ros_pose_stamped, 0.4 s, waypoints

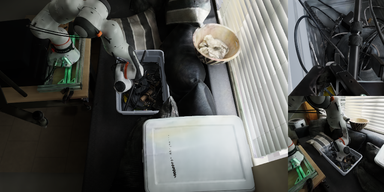R 418 -113 -163, 18 58 -79, 96 -26 2, 55. Camera 472 -909 1149, 2 45 -89, 100 -6 0
pose: {position: {x: 0.4184, y: -0.1130, z: -0.1628}, orientation: {x: -0.751, y: -0.577, z: -0.261, w: 0.188}}
gripper: {position: 0.0549}

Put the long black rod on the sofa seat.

pose: {position: {x: 0.4479, y: -0.0649, z: -0.2295}, orientation: {x: -0.773, y: -0.541, z: -0.272, w: 0.190}}
gripper: {position: 0.0547}
